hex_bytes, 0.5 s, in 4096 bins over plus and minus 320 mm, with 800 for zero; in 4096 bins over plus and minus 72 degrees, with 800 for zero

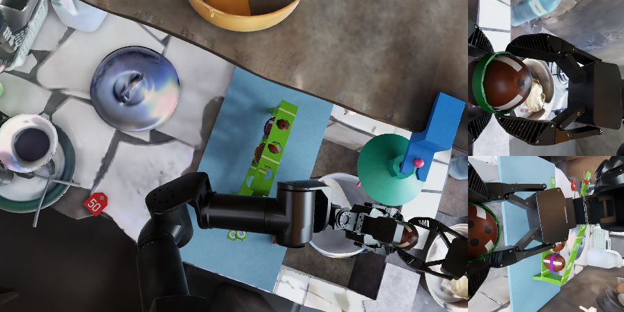R 509 960 -50, -76 50 41, 46 -4 89, 67. L 509 998 -49, 86 47 -20, -27 8 -96, 60. Camera 1380, 12 98 13, 99 -12 0

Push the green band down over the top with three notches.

7F27FE8098008007F92178068017FF800801800CD4
